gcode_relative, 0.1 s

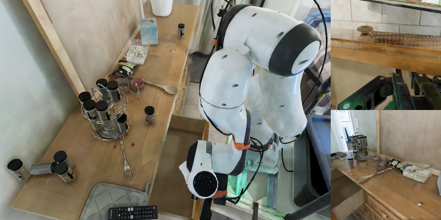R 173 210 169, 8 -37 -93, -16 91 -38, 14. Camera 169 579 1074, 24 -60 -77, -93 -37 0

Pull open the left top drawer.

G91 G1 X-0.8 Y0.0 Z-0.2 A0.0 B0.0 C0.0 S14.7
